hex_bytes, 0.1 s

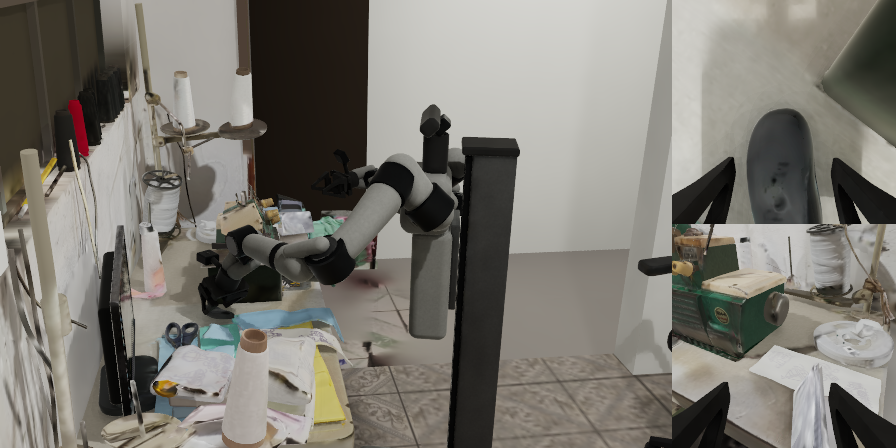R -51 688 2214, -82 7 -57, -57 0 82, 61. L -299 811 1624, -38 87 31, 71 6 71, 60. Base. Camera 834, 0 34 94, 100 0 0

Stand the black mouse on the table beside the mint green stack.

80080080080080080050E8288417BC7CF7F38084F9800800800
